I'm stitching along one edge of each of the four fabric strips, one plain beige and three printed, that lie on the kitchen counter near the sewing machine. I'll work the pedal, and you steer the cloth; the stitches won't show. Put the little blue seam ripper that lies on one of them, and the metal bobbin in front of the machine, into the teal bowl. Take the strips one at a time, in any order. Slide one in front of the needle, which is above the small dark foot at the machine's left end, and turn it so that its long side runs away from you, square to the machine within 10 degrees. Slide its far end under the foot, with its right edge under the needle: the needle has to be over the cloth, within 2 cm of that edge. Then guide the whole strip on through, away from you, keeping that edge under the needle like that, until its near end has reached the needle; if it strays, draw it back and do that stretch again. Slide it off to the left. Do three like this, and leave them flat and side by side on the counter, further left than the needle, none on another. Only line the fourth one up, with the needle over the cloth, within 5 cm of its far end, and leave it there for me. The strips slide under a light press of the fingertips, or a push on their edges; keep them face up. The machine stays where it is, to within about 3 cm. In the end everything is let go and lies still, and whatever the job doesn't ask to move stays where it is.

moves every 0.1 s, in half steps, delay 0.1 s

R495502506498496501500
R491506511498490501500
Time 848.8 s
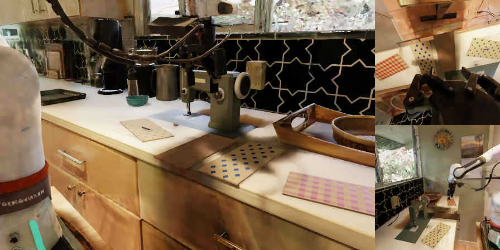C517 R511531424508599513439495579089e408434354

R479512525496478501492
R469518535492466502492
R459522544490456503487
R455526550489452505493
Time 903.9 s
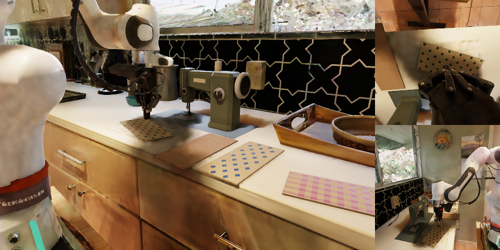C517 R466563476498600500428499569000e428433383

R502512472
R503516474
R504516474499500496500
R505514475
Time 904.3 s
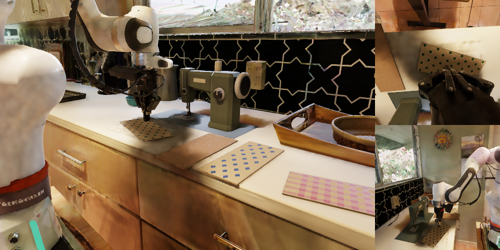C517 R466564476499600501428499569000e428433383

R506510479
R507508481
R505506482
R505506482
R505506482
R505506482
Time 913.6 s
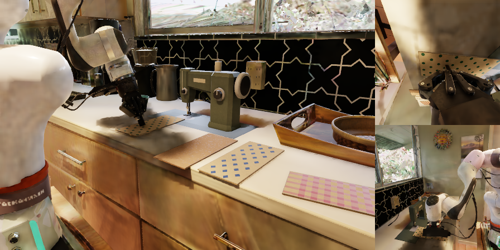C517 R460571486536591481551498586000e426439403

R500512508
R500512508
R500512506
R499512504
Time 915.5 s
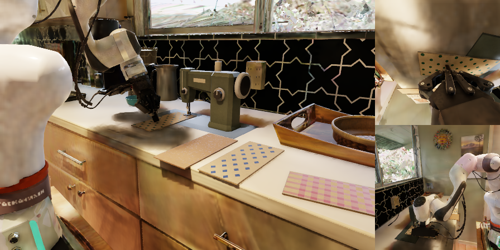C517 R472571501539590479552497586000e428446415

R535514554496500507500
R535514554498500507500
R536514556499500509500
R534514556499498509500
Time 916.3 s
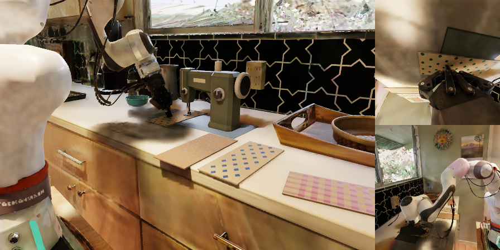C517 R483571515539589478552498585000e432455426

R535518560499498509500
R537518560499498509500
R538518562500498508500
R538518562502498508500
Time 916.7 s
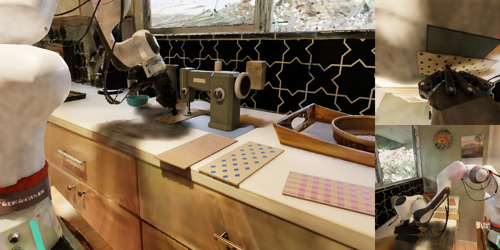C517 R488571523539589478552498585000e434461431

R536518562504496507500
R535518560504496507500
R535518560504496507500
R535518560504496507500
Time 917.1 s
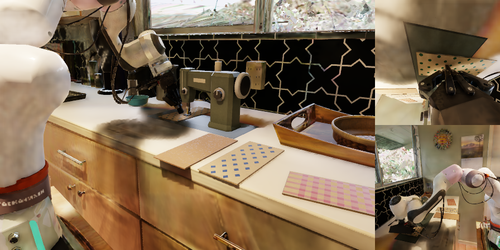C517 R494571530540589480552496586000e436467435

R536518562504496507500
R535518558504496507500
R525518547502496508500
R521518542502496508500
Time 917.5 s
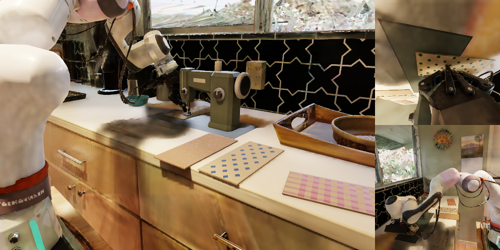C517 R499571538541589482551494586000e438474439

R518518538502496508500
R515518535502496508500
R514516531502496508500
R510516526500496508500
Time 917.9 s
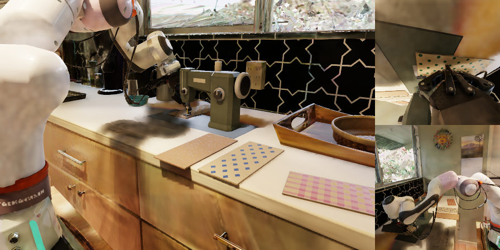C517 R502571542542589483551492586000e439479442

R510516524500496508500
R510516524502496508500
R510516524502496508500
R508516520502496508500
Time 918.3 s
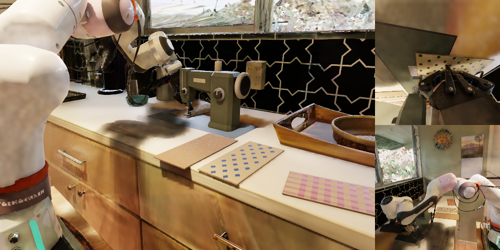C517 R504571545542589483551492586000e440483443

R505516515501496510500
R501516510501496510500
R499516509501496510500
R498516507500496508500
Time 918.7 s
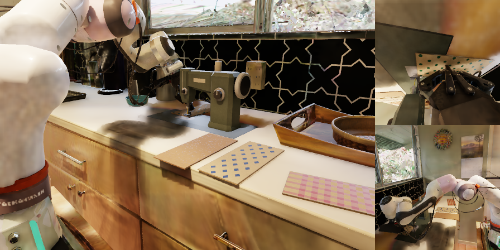C517 R505571546543589484551491586000e441485444

R497516505500496508500
R497516505500496508500
R497516505500496508500
R497516505500496508500
R497520505500496508500
R497528505500496508500
R491528511500496508500
R482530516500496508500
R465530521500496508500
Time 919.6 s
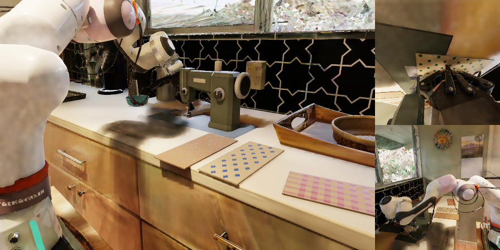C517 R505571546543589484551491586000e440485444

R449532524501496510500
R434532516501496510500
R422534505501498510500
R414532487501498510500
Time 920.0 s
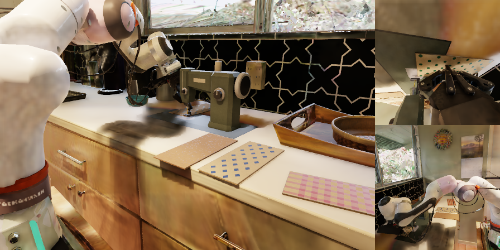C517 R502571548543589485550491586000e439486445

R413534468501500510500
R409534450499500511500
R409538434499500511500
R409538421500500515500
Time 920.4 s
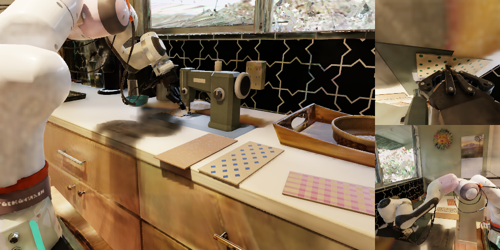C517 R495571548544589486549490587000e436482444

R408540411500502519500
R407542401501502525500
R405544395501502531500
R403544390502502535500
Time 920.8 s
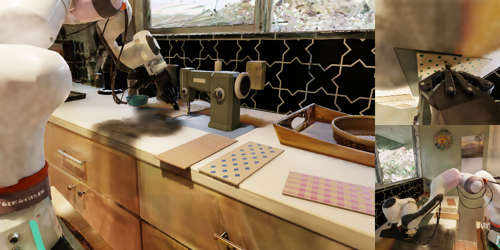C517 R487571543542590488548489587000e433472439

R401546388503502537500
R400546386504502539500
R400548386504502539500
R400546386504500539500
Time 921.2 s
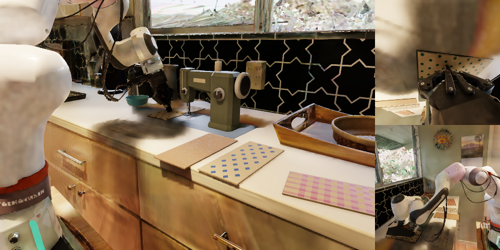C517 R481571536534594491549490587000e433463433

R400554393504500539500e505432434
R400550393504502539500e505430434
R408548397500500535500e503440443
R405554402500500535500e502444445
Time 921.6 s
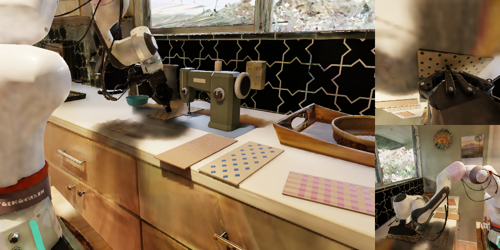C517 R479571534531595493550490586000e433460430

R397548389501500537500
R396548392500498535500
R397548396500498535500
R389552398503498537500e497452442
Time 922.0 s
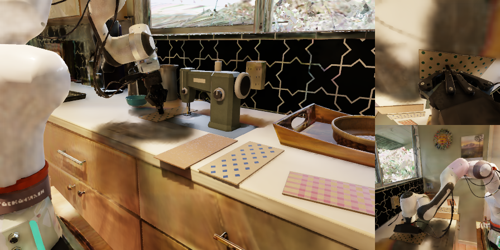C517 R472571528522597496551492586000e433454425

R392552401503498537500e498454444
R387546397500496535500
R382556400501496537500e494458447
R386554401502496535500e494456445
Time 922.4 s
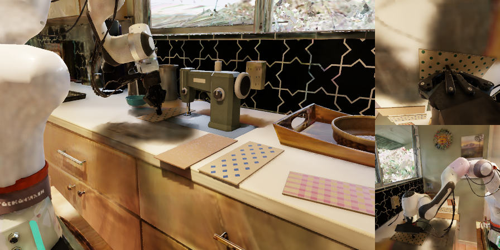C517 R469572526518598497551493586000e433453423

R384546402502496533500
R381556405502496535500e491462450
R385552406502496533500e491460450
R385544406501496531500
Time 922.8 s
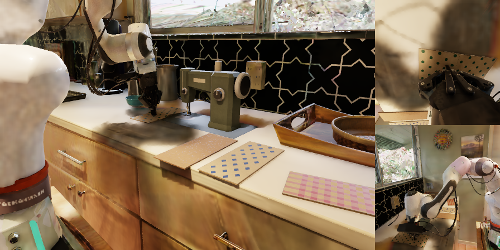C517 R465571524513599499551494586000e433451421

R381554407502496533500e490464455
R388550409501496531500e490464453
R381554413501496529500e486468460
R384552414502496529500e488470460
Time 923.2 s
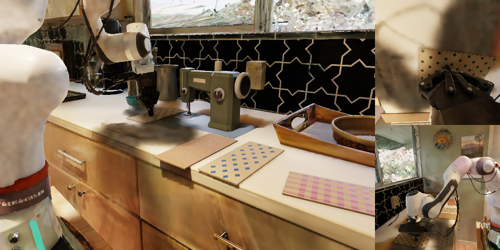C517 R462572523511599499551495586000e433450420

R384554416501496529500e488472462
R387554418501496529500e488472462
R379560414502498533500e487472464
R382560415501496531500e489472464
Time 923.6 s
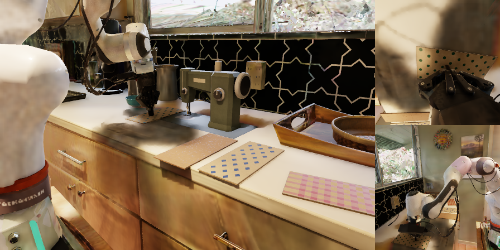C517 R462572523512599499551495586000e433450420

R381560413502496533500e489472464
R380554416501496529500
R378562416501496531500e488474468
R382562417501496529500e488474468
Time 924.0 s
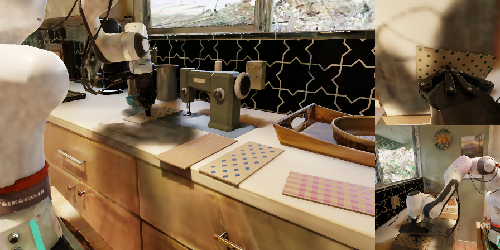C517 R459572523509600500551495586000e433449419

R382562417501496529500e488474468
R381556419499496523500
R373560426496496520500e480484481
R377558427496498520500
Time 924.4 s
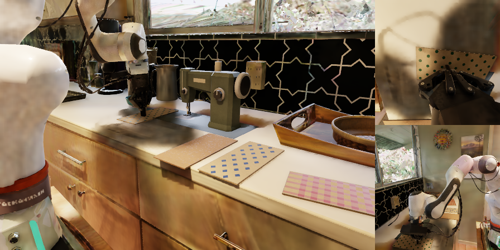C517 R453572521504600503551496586000e432448417

R380552436495496516500
R390550450493500512500
R383552459493500512500e478498503
R365550464493502512500
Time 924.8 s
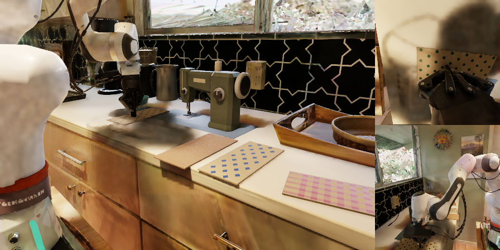C517 R443572520501600503550497587000e430446415

R368550472495502510500
R361554476495504510500e470508518
R367554476495502510500
R385552481494502508500
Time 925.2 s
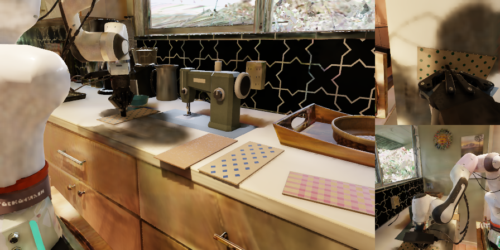C517 R431572520500600503549497587000e428446415

R406546487494502508500
R413544495494504506500
R401548505494504506500e478524536
R385546514494504506500
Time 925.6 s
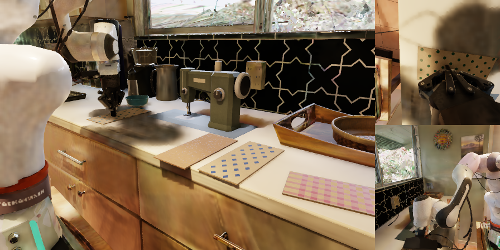C517 R422572521499600504549497587000e425446416

R388542518494502506500e472532544
R384540525494504506500
R364544533494504506500e463544555
R367544530494502506500
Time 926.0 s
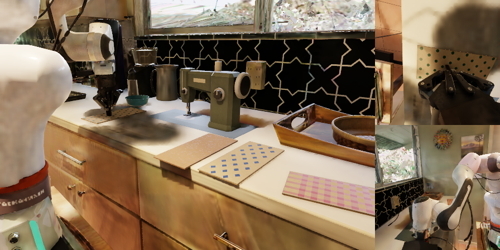C517 R415572524498600504550498586000e423447417

R391538527493500504500
R424538524492502502500
R433538527492504502500
R428534532494504502500
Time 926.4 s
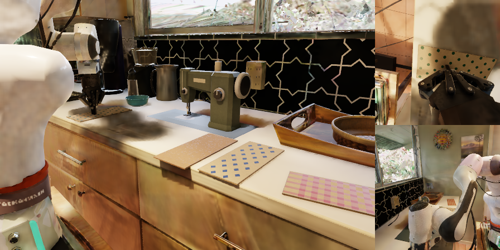C517 R400572529497600503550499586000e419451422

R424534538
R421534541
R421532543
R424532544
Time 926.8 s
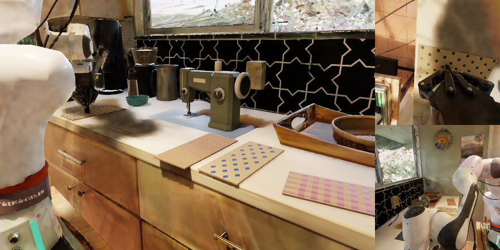C517 R390572534497600502551500586000e415455426

R424534544
R424534546497504503500
R426534546
R430536545
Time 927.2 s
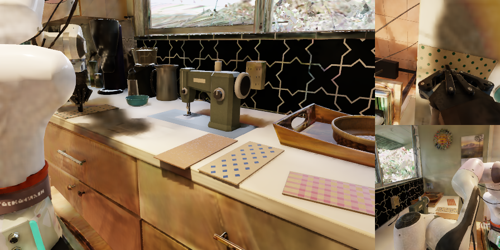C517 R381572540497600501552500586000e412460431

R440534537e472556538
R437534540
R442528535e471554534
R438530538
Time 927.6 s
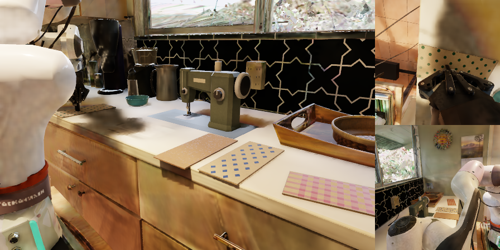C517 R376572543497600501552501585000e410464434

R449530530
R461526524
R469526520
R472524517
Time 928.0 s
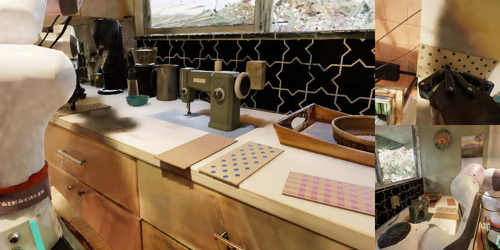C517 R370572547497600501552501585000e407468437

R472524517
R475524514
R478524511
R483526507
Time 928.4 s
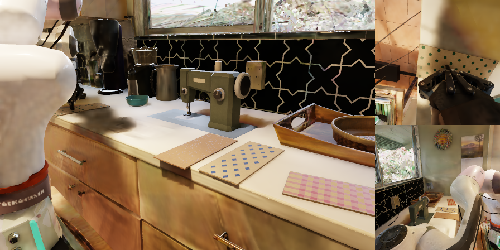C517 R368572549497600501552501585000e406471438

R485526505
R486526502
R500500500500500500500
hold
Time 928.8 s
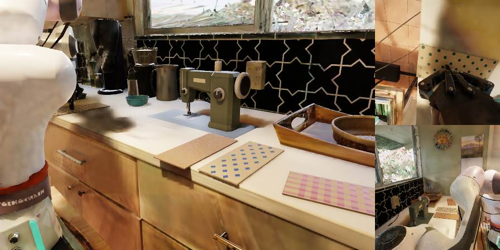C517 R368572549497600501552501585000e406471438

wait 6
R502484499
R501470498
R521454481
R541442464
R547440456
R562444437500496500500
R572454421
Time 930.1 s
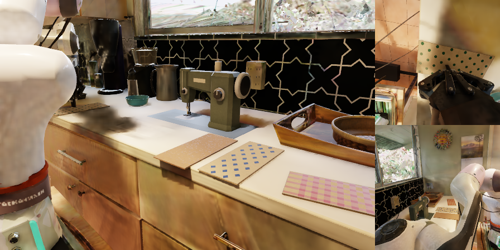C517 R371568548498600501553500585000e407468436

R578462413501494502500
R563470426501494504500
R563472424503494503500
R564472422504494505500
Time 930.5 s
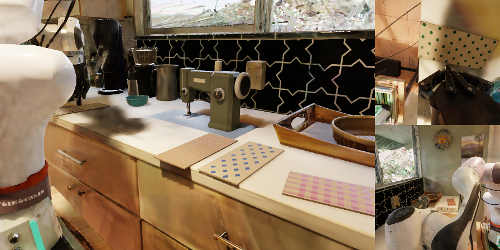C517 R381566540500600499553501585000e411459430

R568472416504494505500
R555474429504496505500
R557472428504496507500
R559472425504496507500
